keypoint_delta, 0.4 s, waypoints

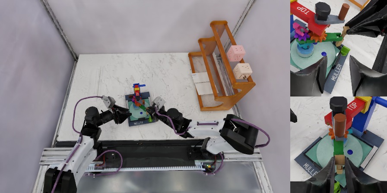R 11 823 392, -74 17 65, 65 -2 76, 15. L -106 802 367, 85 9 51, 51 -32 -80, 36. Camera 953, -1 87 50, 100 1 0

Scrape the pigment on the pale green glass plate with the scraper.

R498501503510501510490502487 L500501500502497496498499504
